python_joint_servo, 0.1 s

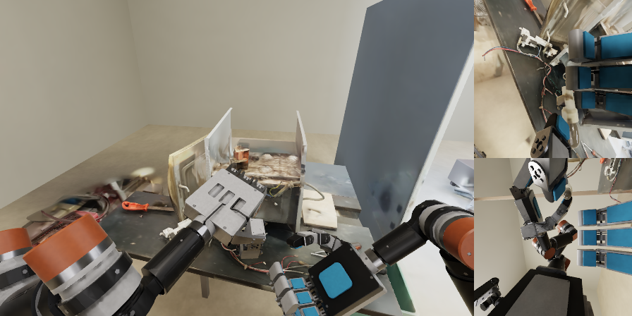R joints 152 -95 61 88 70 -104 -34, 453 -100 140, -13 77 63, 60 -44 67, 35, tips -99 -64 137, -100 -112 136, -74 -128 132, -46 -142 128. L joints -152 -104 -28 103 18 -70 147, 509 -10 158, 33 15 -93, 94 -3 33, 6, tips -99 70 133, -91 102 127, -52 93 100, -25 106 88. Torso joints 350. Base. Camera 117 0 525, 90 1 -43, 1 -100 1
right.servo_j([2.656, -1.660, 1.059, 1.543, 1.225, -1.818, -0.596])
right.gripper.move(0.035)
right.move_thumb(-0.099, -0.064, 0.137)
right.move_index(-0.100, -0.112, 0.136)
right.move_middle(-0.074, -0.128, 0.132)
right.move_ring(-0.046, -0.142, 0.128)
left.servo_j([-2.651, -1.810, -0.492, 1.796, 0.311, -1.227, 2.561])
left.gripper.move(0.006)
left.move_thumb(-0.099, 0.070, 0.133)
left.move_index(-0.091, 0.102, 0.127)
left.move_middle(-0.052, 0.093, 0.100)
left.move_ring(-0.025, 0.106, 0.088)
torso.move(0.350)
base.move(0.000, 0.000, 0.000)

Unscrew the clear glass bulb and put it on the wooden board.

right.servo_j([2.670, -1.674, 1.051, 1.515, 1.221, -1.806, -0.601])
right.gripper.move(0.036)
right.move_middle(-0.073, -0.128, 0.132)
left.gripper.move(0.004)
left.move_index(-0.091, 0.103, 0.128)
left.move_middle(-0.051, 0.093, 0.100)
left.move_ring(-0.025, 0.105, 0.087)
base.move(0.000, 0.000, -0.001)
